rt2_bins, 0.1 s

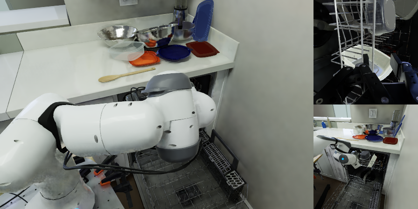R 630 265 -186, 22 80 -56, 15 54 83, 40. Camera 50 -420 547, 45 63 -64, 81 -59 -1

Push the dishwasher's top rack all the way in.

1 128 128 128 128 128 128 139
